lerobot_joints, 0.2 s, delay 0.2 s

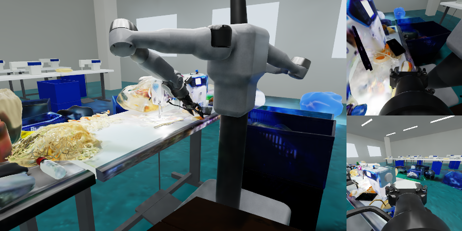R joints -117 45 98 86 52 -6 -75, 302 -561 204, 83 49 -27, 50 -87 -2, 88. L joints 150 44 -85 -128 -55 19 14, 218 -54 18, -14 -65 -74, -98 22 0, 70. Camera -383 1030 362, 56 -78 -27, -81 -58 0
{"right_j1.pos": -116.7, "right_j2.pos": 44.9, "right_j3.pos": 97.7, "right_j4.pos": 86.4, "right_j5.pos": 51.9, "right_j6.pos": -6.1, "right_j7.pos": -74.9, "right_grip.pos": 100, "left_j1.pos": 150.5, "left_j2.pos": 44.4, "left_j3.pos": -85.4, "left_j4.pos": -127.7, "left_j5.pos": -55.1, "left_j6.pos": 19.0, "left_j7.pos": 13.7, "left_grip.pos": 80}

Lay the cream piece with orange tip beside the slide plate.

{"right_j1.pos": -116.7, "right_j2.pos": 44.9, "right_j3.pos": 97.7, "right_j4.pos": 86.4, "right_j5.pos": 51.9, "right_j6.pos": -6.1, "right_j7.pos": -74.9, "right_grip.pos": 100, "left_j1.pos": 150.5, "left_j2.pos": 45.1, "left_j3.pos": -84.1, "left_j4.pos": -127.0, "left_j5.pos": -54.7, "left_j6.pos": 18.1, "left_j7.pos": 13.1, "left_grip.pos": 79}
